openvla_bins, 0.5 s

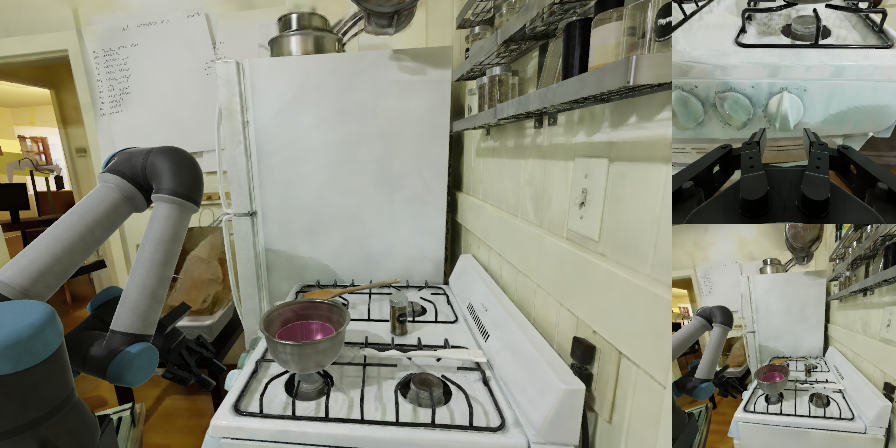R -278 340 744, 81 59 3, -12 21 -97, 42. Camera 429, -4 -98 -21

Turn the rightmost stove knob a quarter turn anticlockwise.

136 131 128 128 128 128 126
